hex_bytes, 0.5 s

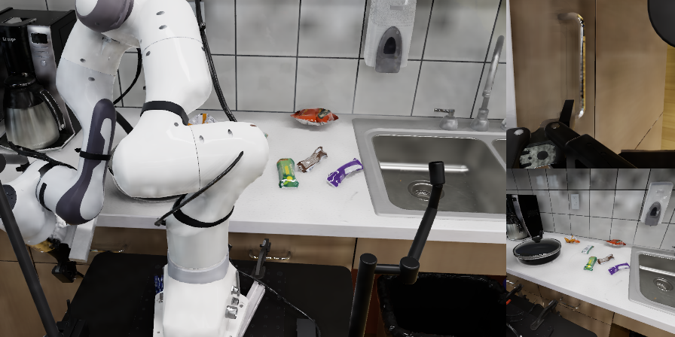R -415 864 966, 20 85 48, -5 50 -87, 87. Camera 950, 0 52 85, 100 -1 0

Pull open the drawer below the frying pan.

7F2806995800800800000
